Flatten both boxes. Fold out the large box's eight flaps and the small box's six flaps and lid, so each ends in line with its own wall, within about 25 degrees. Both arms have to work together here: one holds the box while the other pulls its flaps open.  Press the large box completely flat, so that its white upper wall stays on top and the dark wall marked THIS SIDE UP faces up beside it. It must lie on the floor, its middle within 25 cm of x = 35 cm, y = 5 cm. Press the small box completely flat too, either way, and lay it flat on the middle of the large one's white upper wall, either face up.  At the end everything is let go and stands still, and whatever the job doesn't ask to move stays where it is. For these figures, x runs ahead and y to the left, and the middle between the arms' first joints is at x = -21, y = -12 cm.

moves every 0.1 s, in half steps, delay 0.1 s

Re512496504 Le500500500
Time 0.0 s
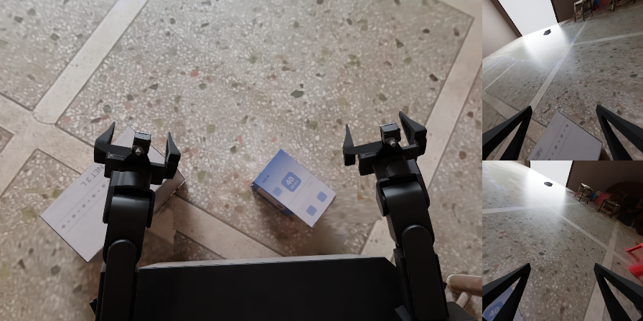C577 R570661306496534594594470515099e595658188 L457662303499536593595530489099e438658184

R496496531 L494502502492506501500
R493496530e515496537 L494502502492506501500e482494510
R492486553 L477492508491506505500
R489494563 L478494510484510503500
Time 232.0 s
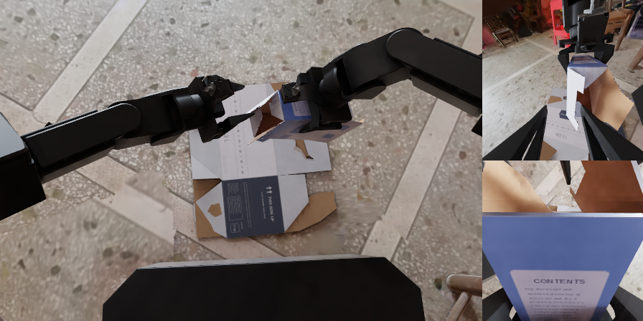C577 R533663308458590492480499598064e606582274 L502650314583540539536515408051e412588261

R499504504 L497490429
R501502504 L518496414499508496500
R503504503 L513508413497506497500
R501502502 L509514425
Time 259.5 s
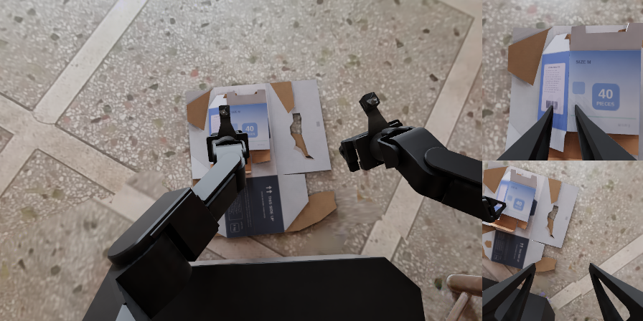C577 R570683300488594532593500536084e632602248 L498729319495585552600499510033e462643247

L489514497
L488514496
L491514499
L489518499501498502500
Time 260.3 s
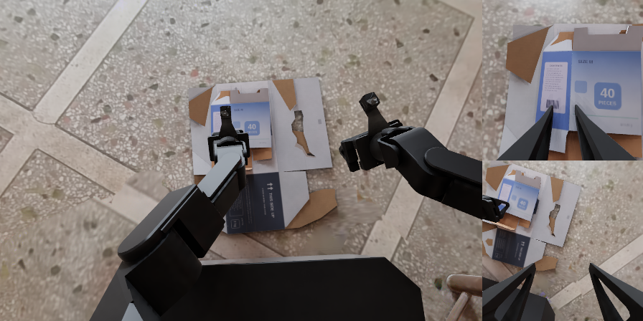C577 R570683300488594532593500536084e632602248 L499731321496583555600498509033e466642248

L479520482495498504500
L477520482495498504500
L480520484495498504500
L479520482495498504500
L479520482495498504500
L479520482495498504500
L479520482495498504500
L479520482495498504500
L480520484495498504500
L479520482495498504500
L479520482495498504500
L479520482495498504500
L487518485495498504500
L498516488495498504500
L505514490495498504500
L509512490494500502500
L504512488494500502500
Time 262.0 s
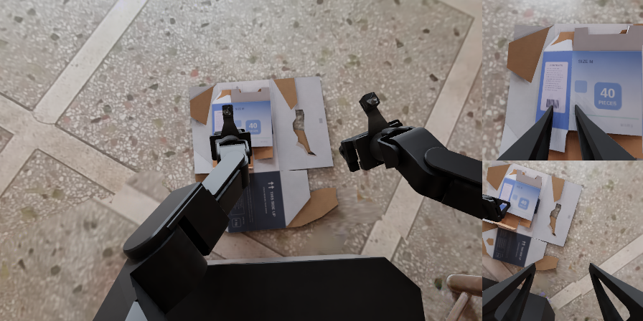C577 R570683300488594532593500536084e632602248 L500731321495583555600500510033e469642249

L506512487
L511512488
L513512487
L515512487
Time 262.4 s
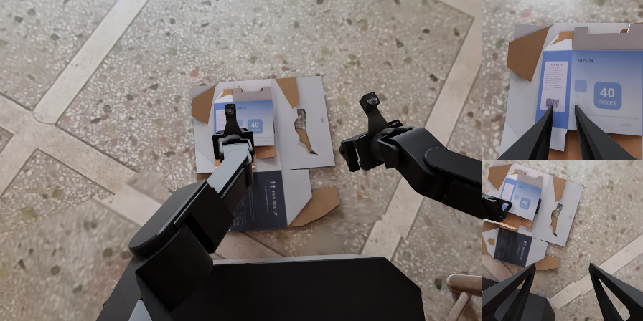C577 R570683300488594532593500536084e632602248 L501731322494583555599500510033e471641250

L513512487
L513512487
L506512487
L500512487
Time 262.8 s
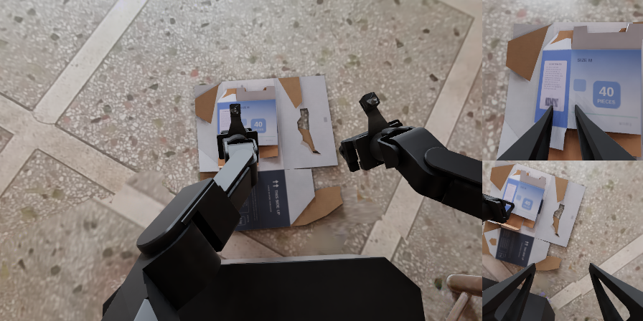C577 R570683300488594532593500536084e632602248 L504731322494583555600500510033e474640251

L498512488
L498512488
L498512488
L497512486
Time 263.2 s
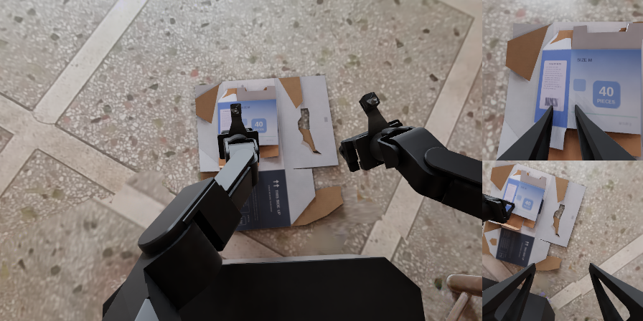C577 R570683300488594532593500536084e632602248 L504731322494583555600500510033e474640251

L497512486
L498512488
L498512488
L497512486
L497512486
L497512486
L497512486
L497512486
L497512486
L484512484
L471512482
L459514480
L447512486
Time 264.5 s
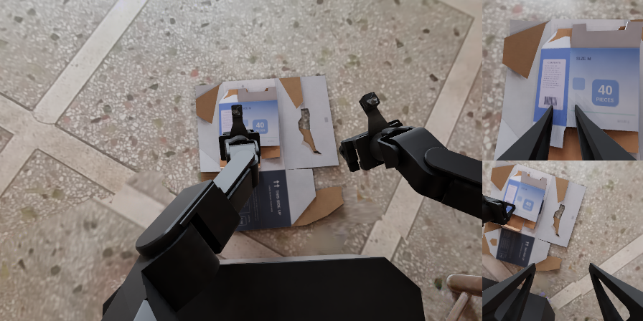C577 R570683300488594532593500536084e632602248 L505731320496584554600498509033e473641250

L446510491
L454510494
L454510496
L454510494
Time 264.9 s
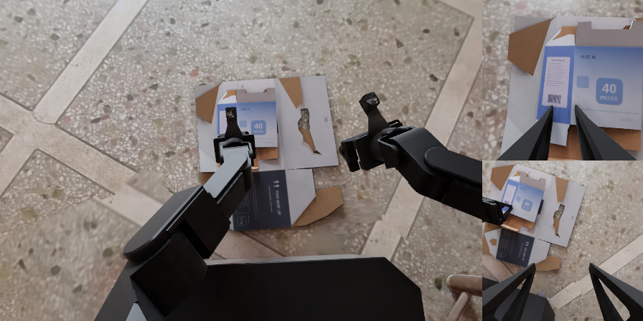C577 R570683300488594532593500536084e632602248 L502732319497584554599497510033e467643248

L447510492498498507500
L447510492500498506500
L452508495
L461508496
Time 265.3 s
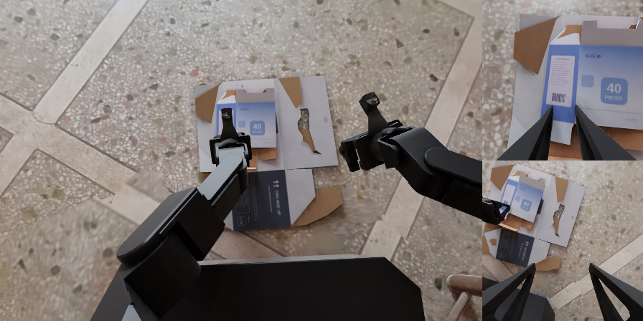C577 R570683300488594532593500536084e632602248 L499732318497584554599497510033e465643247

L463508498498500507500
L466508499498500507500
L466508499
L466508499
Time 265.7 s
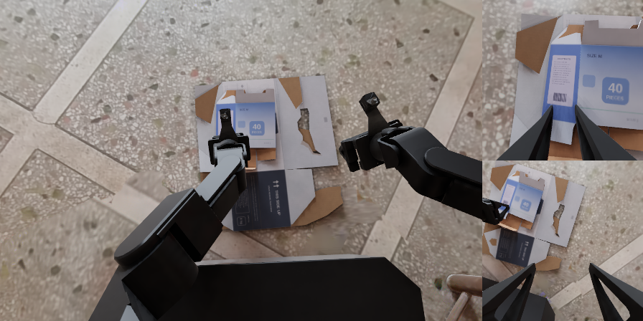C577 R570683300488594532593500536084e632602248 L499732318497584553599497510033e464644246

L466508499
L468506498
L468506498
L472506499
L482508497
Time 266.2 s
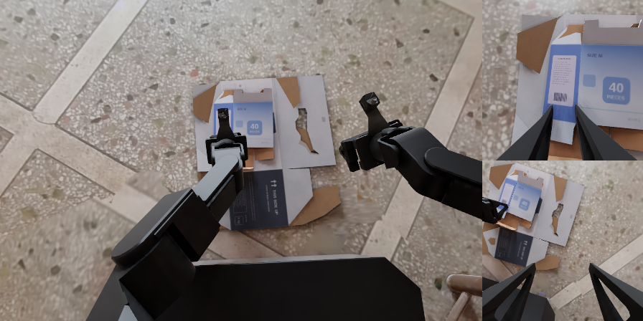C577 R570683300488594532593500536084e632602248 L496732319496584554600499510033e463643247

L490506495
L490508495
L490506495
L492506494
L492506494
L492506494
L492506494
L492506494
L492506494
L492506494
L491484492
L490462491
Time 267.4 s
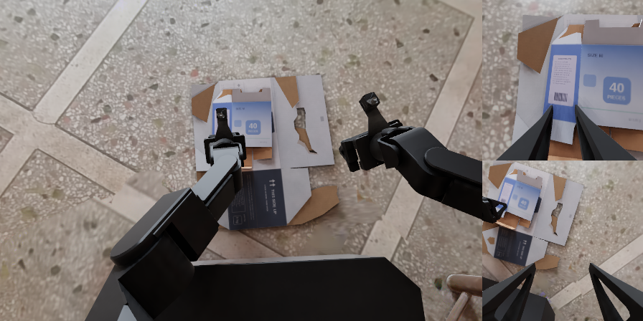C577 R570683300488594532593500536084e632602248 L495732318494585552599501511033e461643246

L503436495504504494500
L537412504507508489500
L549394502506522487506
L540390493501534489506
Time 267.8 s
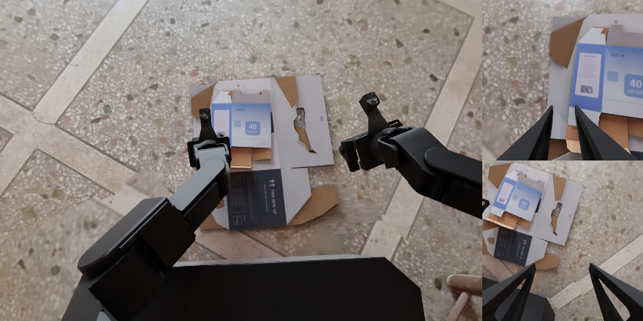C577 R570683300488594532593500536084e632602248 L486724314489587548599505512034e448643243

L506384487499534492514
L497376491502534493511
L503370491501536491516
L516370484501538489511
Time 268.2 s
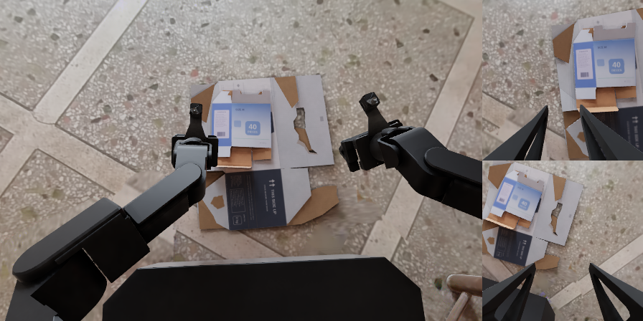C577 R570683300488594532593500536084e632602248 L479708308498590543600505493051e429636242

L513372481501536491516
L505376477499536492511
L502378474497536492516
L498378475498534494511
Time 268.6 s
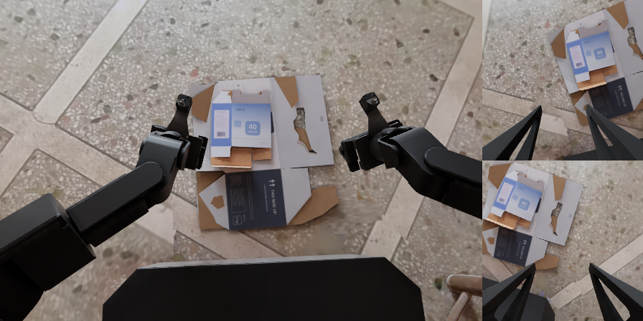C577 R570683300488594532593500536084e632602248 L473688303508593536596503472071e412623242

L515418487502524493506
L529458499506512492500
L543484496501508491500
L540486499502506493500
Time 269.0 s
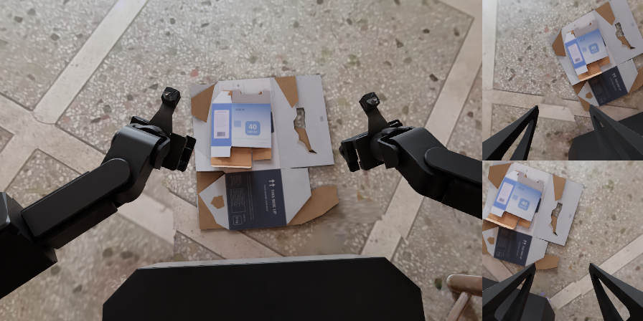C577 R570683300488594532593500536084e632602248 L469676301511593534593503463078e403614241

L540486499502506493500
L540486499504508492500
L536488501502506493500
L525490498
L513494502
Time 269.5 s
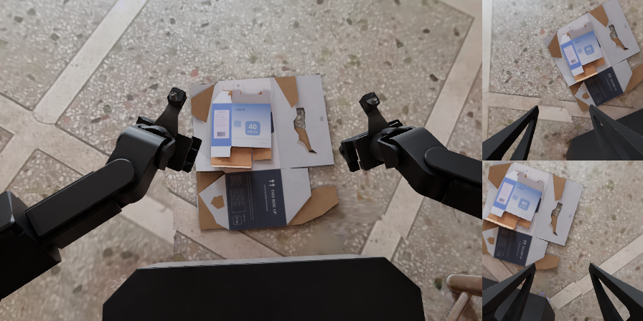C577 R570683300488594532593500536084e632602248 L473676300514593534592500460078e404615241

L504496501
hold
L503498501
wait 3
L504526513504494499485
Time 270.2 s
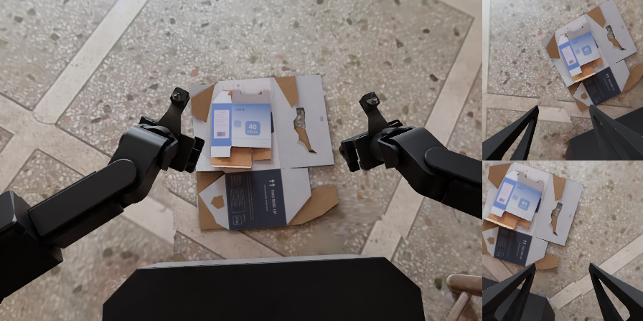C577 R570683300488594532593500536084e632602248 L473675300515593534592500460078e405616242

L510552524506488500485
L510574522503486501492
L504582518503484501485
L495582523503482503485
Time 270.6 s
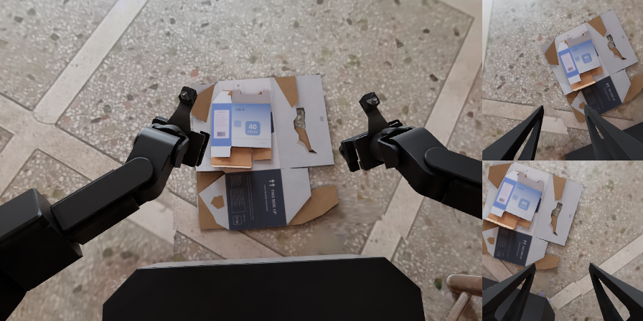C577 R570683300488594532593500536084e632602248 L478682305515590540594500466059e411621243

L496580520503482501493
L499578523503482501486
L495580523503482503485
L494578521503482503492
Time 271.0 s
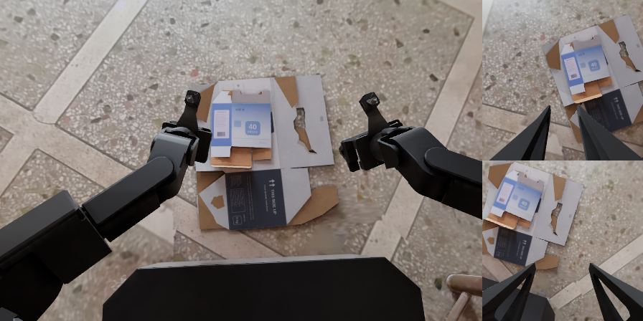C577 R570683300488594532593500536084e632602248 L480695311512588546597500476036e419629243

L496578518503482501485
L494582521503482501485
L496580518501482502493
L494582515501482502490
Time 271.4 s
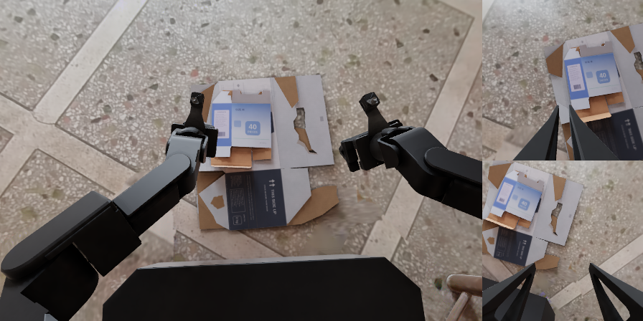C577 R570683300488594532593500536084e632602248 L483709318507585552599500488016e431636244

L494584515503482501489
L489582510499482503500
L487576498495488504500
L483564493497492505500
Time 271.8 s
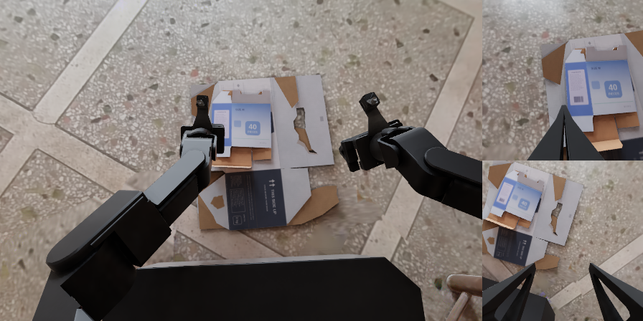C577 R570683300488594532593500536084e632602248 L485720322504583556600498495000e442640246

L477554493497494505500
L482548491495496504500
L485538492495496504500
L487526494
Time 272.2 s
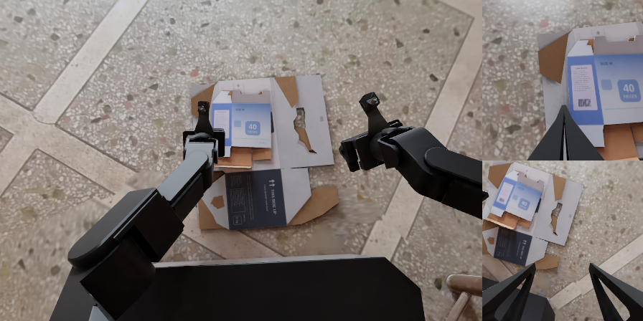C577 R570683300488594532593500536084e632602248 L485728322502583555600500497000e448641247

L489518497
L488516502
L491520499
L491520499
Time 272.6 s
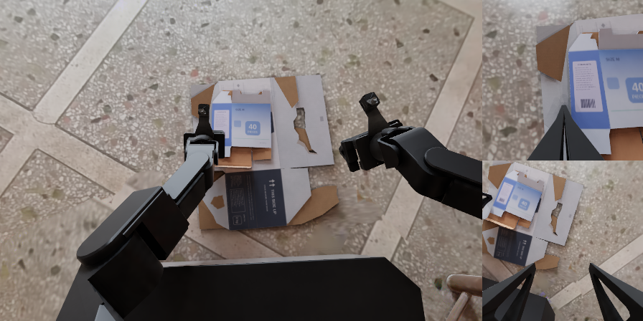C577 R570683300488594532593500536084e632602248 L484731322501584555600500498000e452641247

L491520497
L487514498
L487508498
L489504499
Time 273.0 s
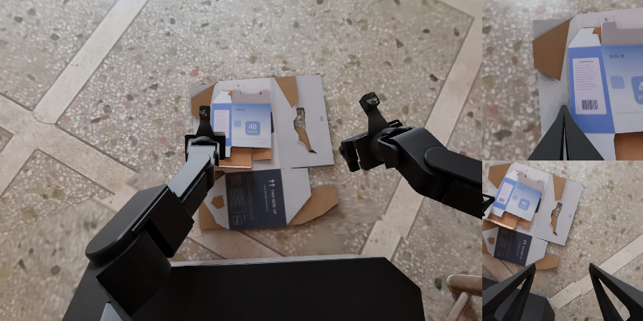C577 R570683300488594532593500536084e632602248 L485734321501584554600500498000e454641248

L492502501
L491502499
L491504499
L493504498
L493502498
hold
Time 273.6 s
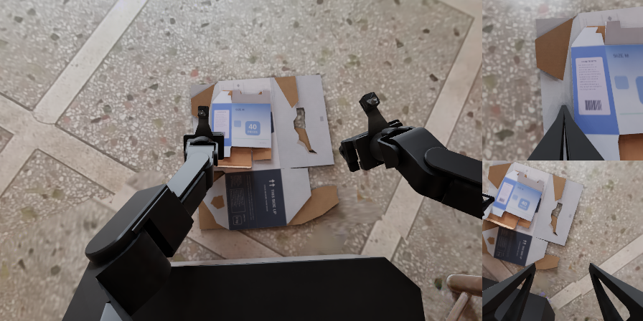C577 R570683300488594532593500536084e632602248 L484734321500584554600501498000e455641248

hold
L508502499
L518502498
L523500499
L528498501
L522500503
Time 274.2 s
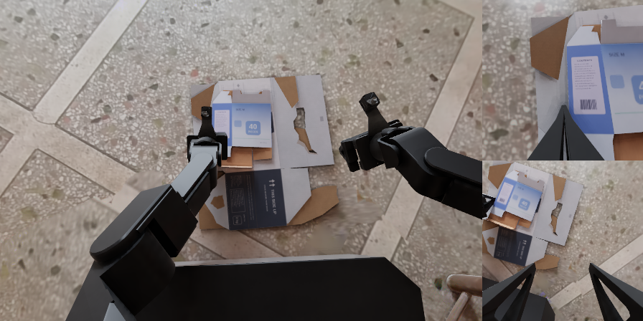C577 R570683300488594532593500536084e632602248 L487735321501584554600500499000e457641248

L520500502
L515498501
L515498501
L515500501
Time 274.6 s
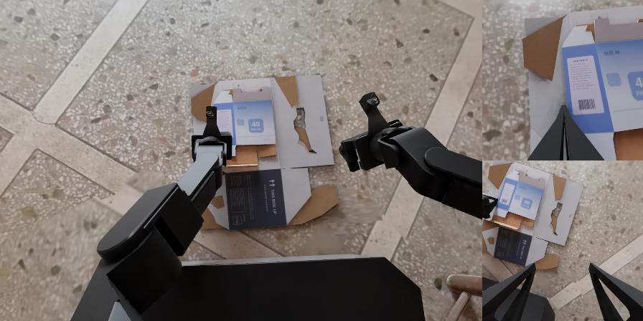C577 R570683300488594532593500536084e632602248 L489735321500584554600500499000e459641249

L522498503
L524498502
L517498501
L507498502
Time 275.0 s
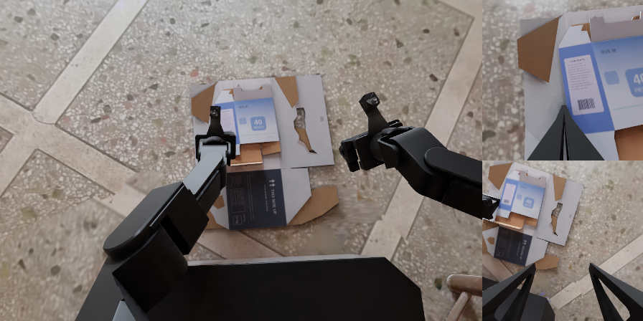C577 R570683300488594532593500536084e632602248 L491735321500584554600500499000e461641249

hold
hold
L492476501
L485452501
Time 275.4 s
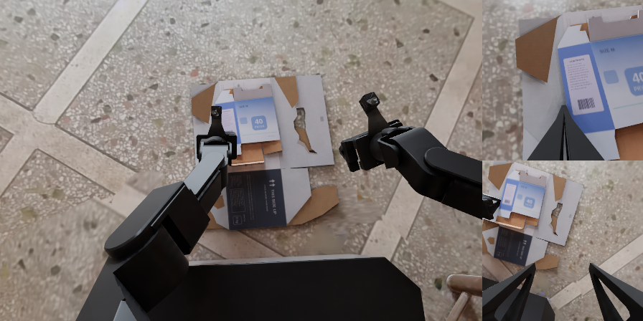C577 R570683300488594532593500536084e632602248 L491734321499585553600501500000e460641249

L485420499503508497507
L478410486502510499507
L480406471499520498513
L487406462496526499511
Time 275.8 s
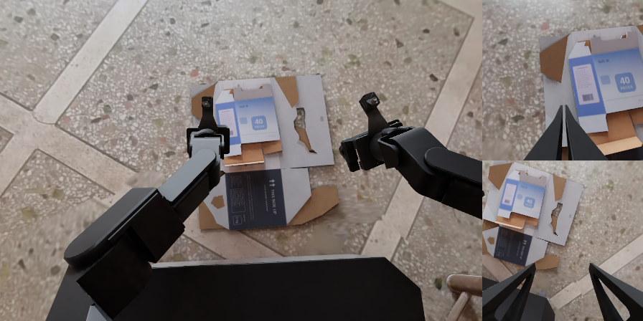C577 R570683300488594532593500536084e632602248 L487720320500586551600501498006e445640247

L480406458496526501517
L477404461496526501512
L472398467496524501518
L470398468496524501512
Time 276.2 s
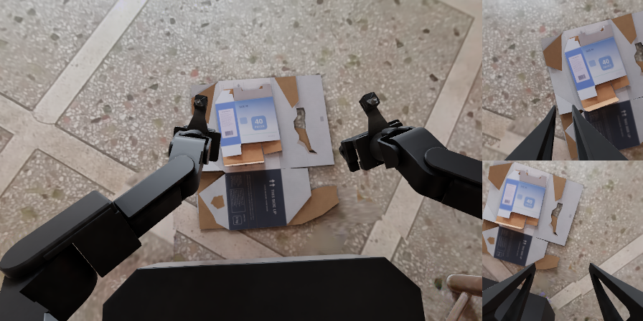C577 R570683300488594532593500536084e632602248 L482700311508590543598501481030e424632244

L471402463496524501518
L470406460494524502512
L471406457494524502518
L469406458494522502512
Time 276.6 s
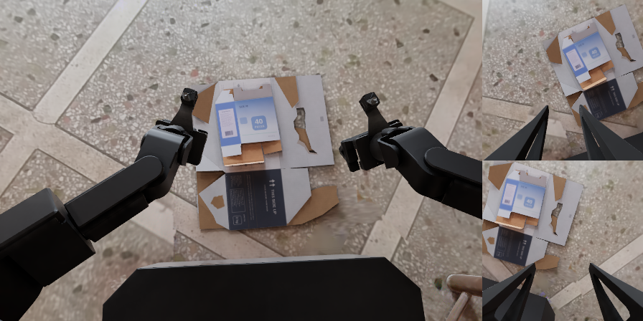C577 R570683300488594532593500536084e632602248 L477684305513592538595500468050e412622243

L480444473496514501507
L490480489
L499502492
L497504492
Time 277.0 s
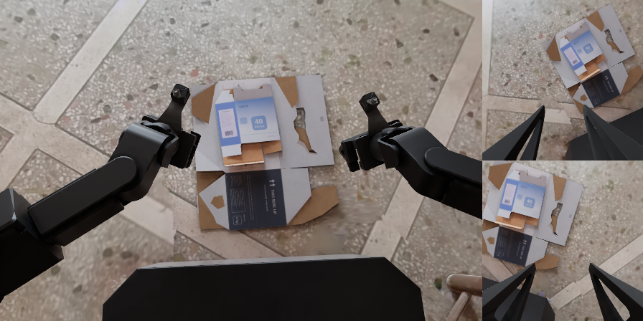C577 R570683300488594532593500536084e632602248 L474674301515592535592500460059e405615242

L497504492
L497506492
L498506494
L496504495
L497504497
L497504497
L497502497
L495502497
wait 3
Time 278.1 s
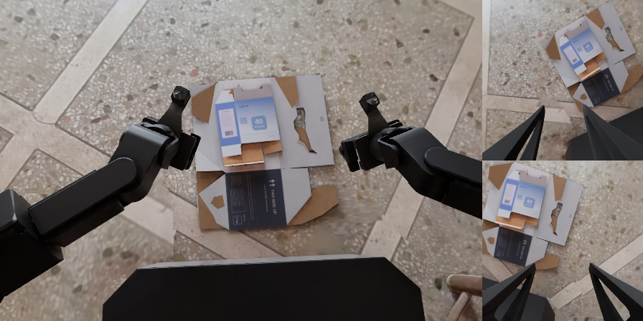C577 R570683300488594532593500536084e632602248 L474675301515593534592500460059e405615242

hold
hold
hold
hold
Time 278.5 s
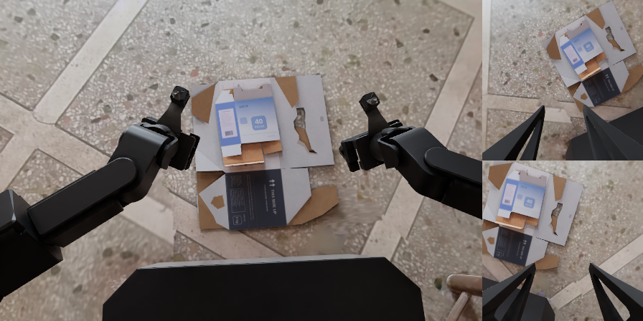C577 R570683300488594532593500536084e632602248 L474675301515593534592500460059e405615242

hold
hold
hold
hold
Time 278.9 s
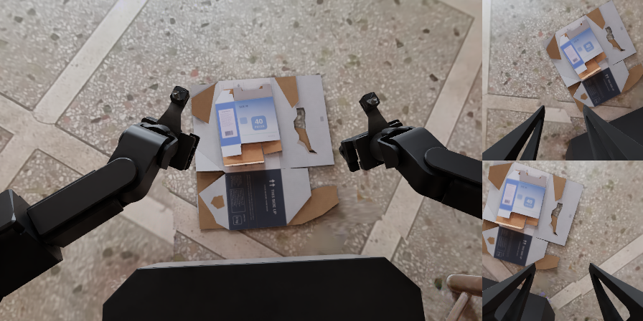C577 R570683300488594532593500536084e632602248 L474675301515593534592500460059e405615242

hold
hold
hold
hold
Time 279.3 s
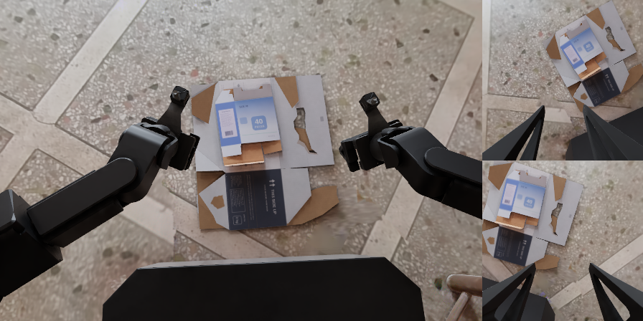C577 R570683300488594532593500536084e632602248 L474675301515593534592500460059e405615242

done
